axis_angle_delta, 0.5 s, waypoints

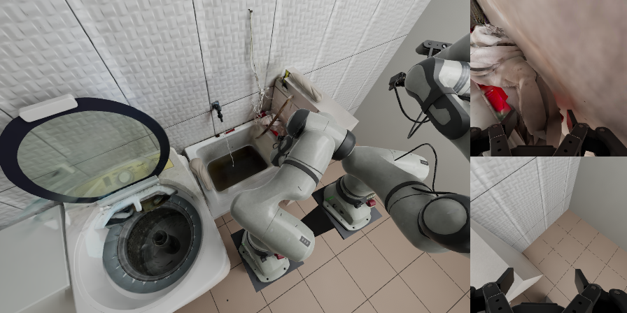R 207 -507 500, 34 -35 -87, -71 -71 1, 88. L 465 -260 -4, 55 -32 -77, -59 -80 -8, 75. Camera -73 367 1059, 46 -22 -86, -44 -90 0

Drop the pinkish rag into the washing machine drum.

right position: 0.0 0.0 0.0; rotation: 0.62 -0.78 0.07 0.1
left position: 0.0 -0.2 -0.5; rotation: 0.55 -0.78 -0.30 0.4; gripper: 3.5
